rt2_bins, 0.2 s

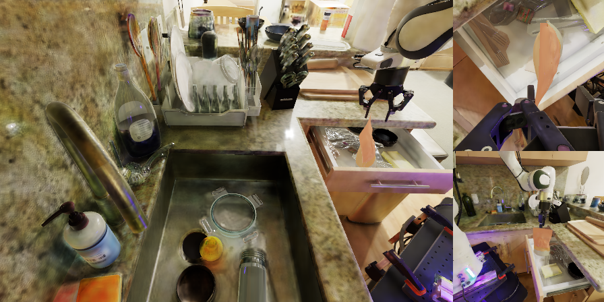R 469 -144 260, -16 -6 -98, -93 -33 17, 52. Camera 277 616 650, 58 -45 -68, -59 -81 3

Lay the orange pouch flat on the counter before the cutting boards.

0 128 129 108 126 137 125 107
